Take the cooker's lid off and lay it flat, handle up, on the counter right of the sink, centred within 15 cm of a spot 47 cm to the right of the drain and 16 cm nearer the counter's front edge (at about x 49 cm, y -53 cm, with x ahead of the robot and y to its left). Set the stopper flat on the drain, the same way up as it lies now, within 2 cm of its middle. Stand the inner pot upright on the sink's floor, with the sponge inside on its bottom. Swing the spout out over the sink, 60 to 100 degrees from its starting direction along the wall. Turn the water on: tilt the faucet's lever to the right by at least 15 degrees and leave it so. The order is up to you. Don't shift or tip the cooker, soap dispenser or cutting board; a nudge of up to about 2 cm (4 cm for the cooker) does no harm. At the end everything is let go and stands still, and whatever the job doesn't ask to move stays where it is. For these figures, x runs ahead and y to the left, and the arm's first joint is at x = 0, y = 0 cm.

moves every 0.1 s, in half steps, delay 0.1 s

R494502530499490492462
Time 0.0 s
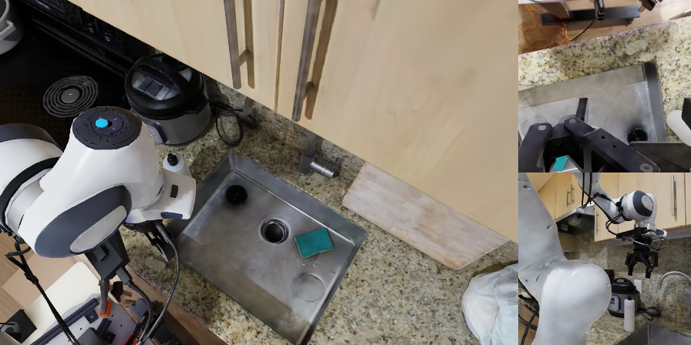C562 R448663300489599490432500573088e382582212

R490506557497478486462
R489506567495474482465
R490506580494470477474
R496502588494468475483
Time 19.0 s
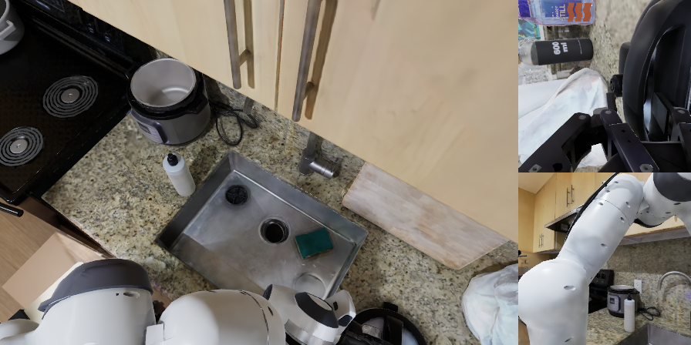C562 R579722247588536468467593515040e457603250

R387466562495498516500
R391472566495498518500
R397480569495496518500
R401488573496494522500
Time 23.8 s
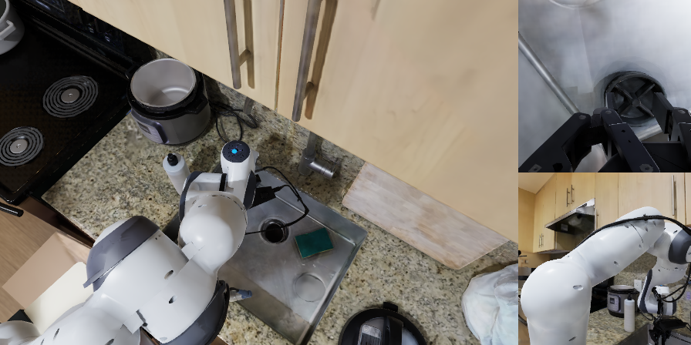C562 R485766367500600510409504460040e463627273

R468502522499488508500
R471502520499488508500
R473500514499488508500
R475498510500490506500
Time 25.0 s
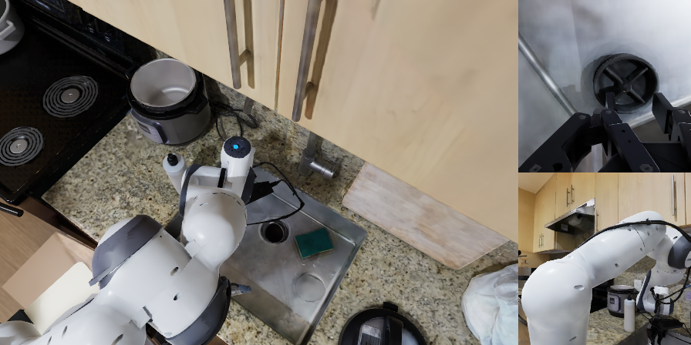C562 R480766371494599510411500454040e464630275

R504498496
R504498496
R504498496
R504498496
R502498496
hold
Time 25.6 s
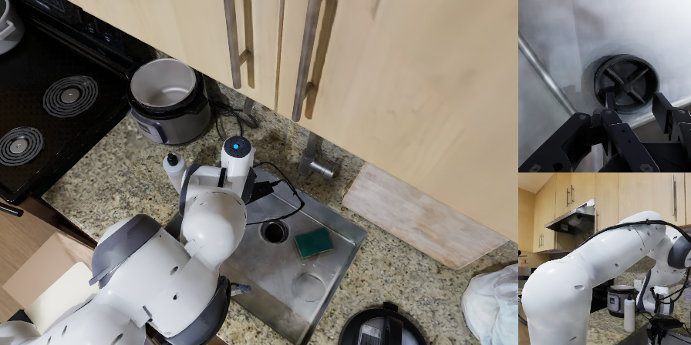C562 R481766371495599509411500454040e464630275

hold
hold
hold
hold
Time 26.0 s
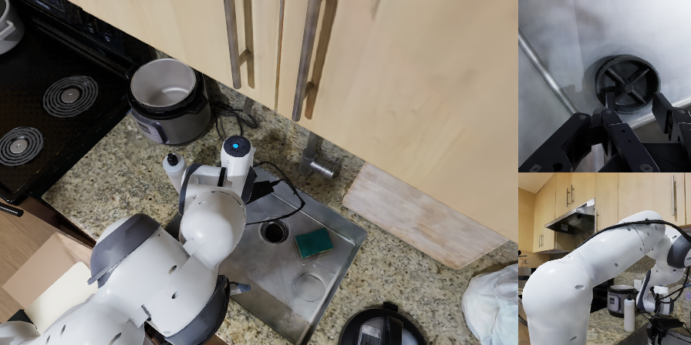C562 R481766371495599509411500454040e463630275

hold
R498512502
R499524508500498500500
R499534512
R501542520
R500546524
R502550526504498502500
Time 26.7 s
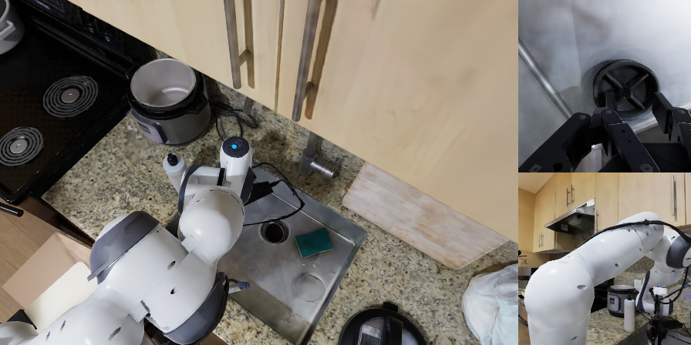C562 R481769370496600507412500453040e463630277

R502550524
R504550524506498502500
R504550522506498500500
R504548524506498500500
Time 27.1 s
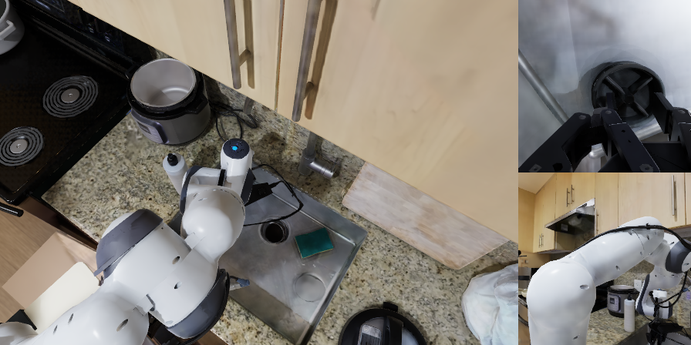C562 R480773371495600506412499453040e463634279

R504548524508498501500
R504548526508498501500
R502538522508500501500
R503528518508500501500
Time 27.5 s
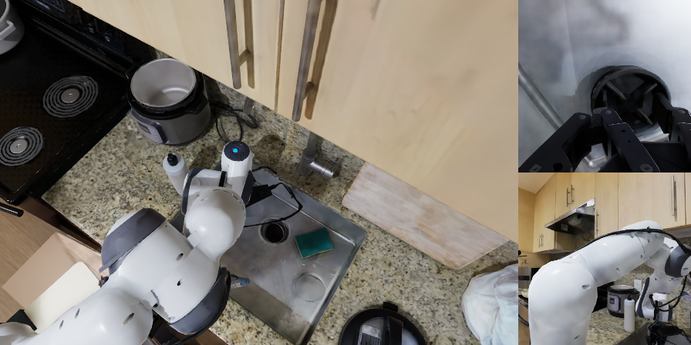C562 R480778371495600506412498453040e463637280

R501518514508500499500
R499512510508498499500
R499512510508498499500
R497512508506498500500
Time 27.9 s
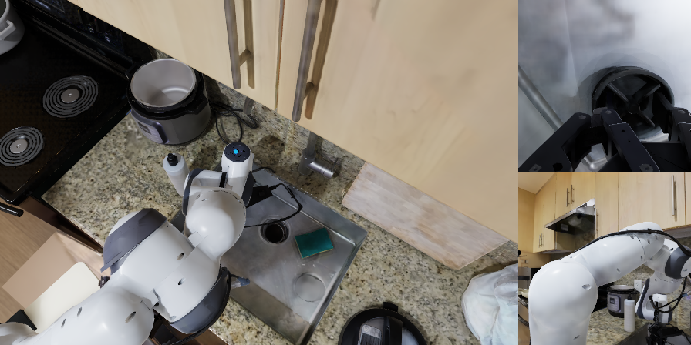C562 R480778371495600507412499453040e463638280

R497512508506498500500
R497512508506498500500
R497512508506498500460
R497512508506498500460
R497512508506498500463
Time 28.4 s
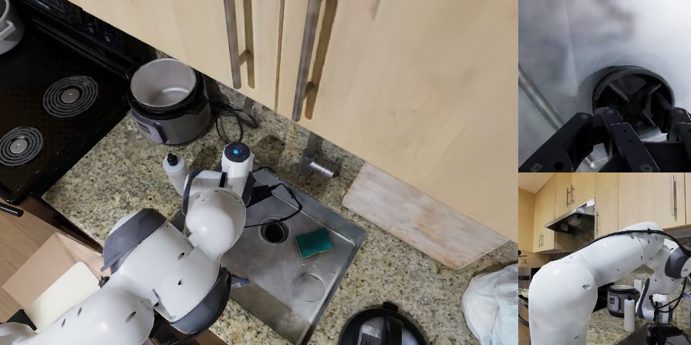C562 R480778372495600507412499453032e463638280

R498514502504500500472
R500514500504500500476
R500514500504500500476
R500514500504500500476
R500514500
R500514500
R500514500
R500514500
R496504496
R495492490
R514484471
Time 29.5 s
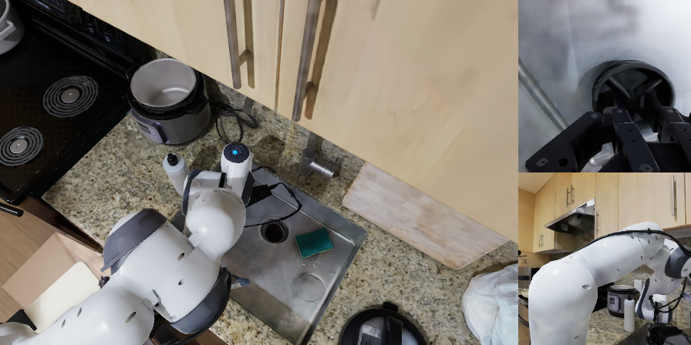C562 R480778372495600508412500453023e463638280

R536476450
R536476450
R548478443
R552480442
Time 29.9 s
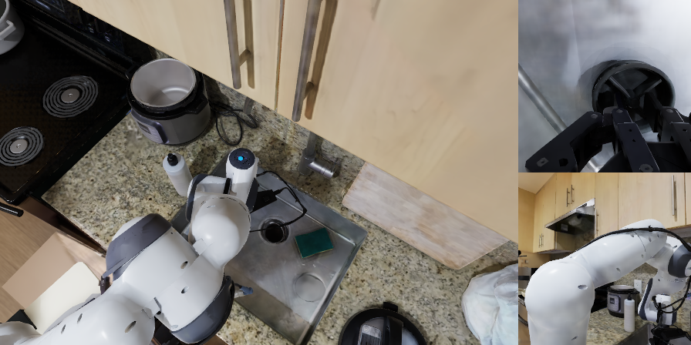C562 R485778367495599509412500453023e465637277

R554482442
R560480440
R563480438
R560478440
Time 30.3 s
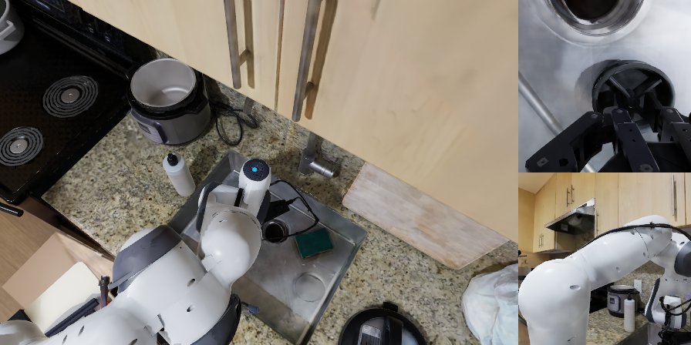C562 R494777359496599509412500453023e469635271

R560478440
R558478440500500502483
R554480444500500502488
R537480459500500502488
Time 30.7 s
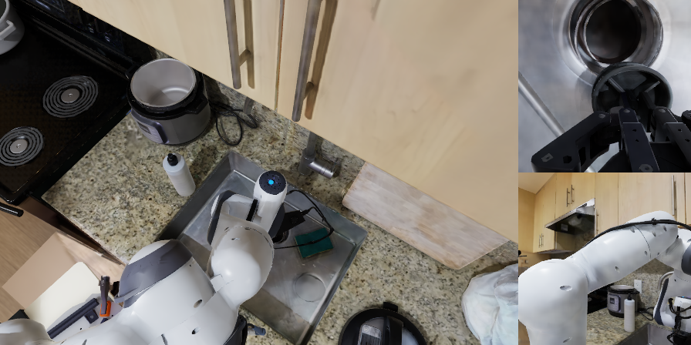C562 R505777350497599510412502453012e472635265

R526486466500500504488
R518490471
R514494475
R512496477
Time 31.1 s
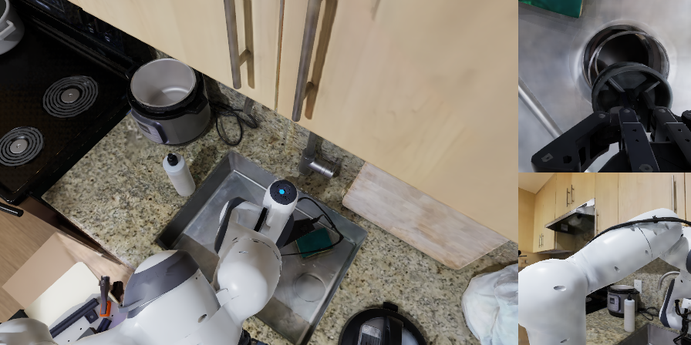C562 R512776344497599510412502452012e473635261

R510498479
R507500480
R503502484
R499506490
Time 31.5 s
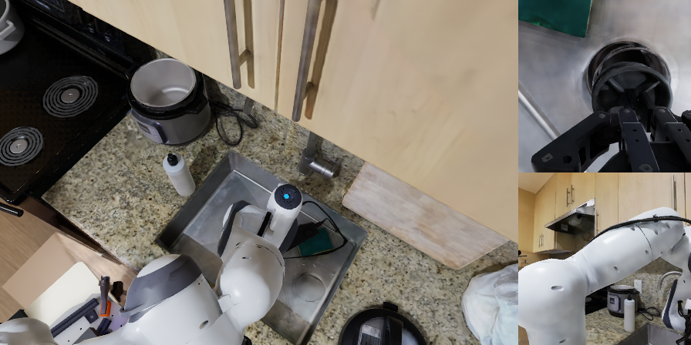C562 R514777341497599510412502452012e474635259

R494512494
R492516493
R492516493
R492516493
R492516493
R492516493
R492516493
R492516493
